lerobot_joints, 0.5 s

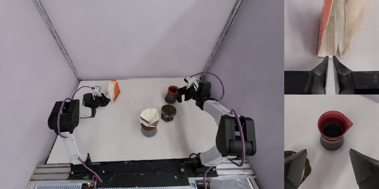R joints -7 89 56 4 -34 -16, 436 -265 158, 78 48 -40, 52 -85 -2, 85. L joints 5 116 50 43 28 -8, 487 266 42, 85 -40 -33, -30 -90 32, 9. Camera -118 1 808, 65 0 -76, -2 -100 -1
{"right_j1.pos": -6.5, "right_j2.pos": 89.4, "right_j3.pos": 56.0, "right_j4.pos": 3.6, "right_j5.pos": -34.3, "right_j6.pos": -16.2, "right_grip.pos": 99, "left_j1.pos": 4.9, "left_j2.pos": 115.9, "left_j3.pos": 50.0, "left_j4.pos": 42.9, "left_j5.pos": 28.3, "left_j6.pos": -8.3, "left_grip.pos": 11}

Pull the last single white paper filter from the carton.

{"right_j1.pos": -8.0, "right_j2.pos": 91.4, "right_j3.pos": 58.7, "right_j4.pos": 3.4, "right_j5.pos": -37.1, "right_j6.pos": -18.2, "right_grip.pos": 100, "left_j1.pos": 4.9, "left_j2.pos": 115.9, "left_j3.pos": 50.0, "left_j4.pos": 42.9, "left_j5.pos": 28.3, "left_j6.pos": -8.3, "left_grip.pos": 12}
